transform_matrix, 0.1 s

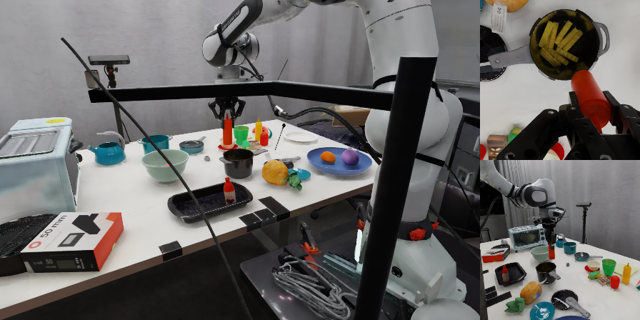R 636 96 183, -1 0 -100, 16 99 -1, 33. Camera -338 570 485, 82 -44 -38, -48 -88 0
matrix: -0.987 0.161 -0.012 0.636 0.161 0.987 -0.005 0.096 0.011 -0.007 -1.000 0.183; gripper: 0.033

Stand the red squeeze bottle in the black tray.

matrix: -1.000 0.015 -0.003 0.587 0.015 1.000 -0.001 0.119 0.003 -0.001 -1.000 0.186; gripper: 0.000
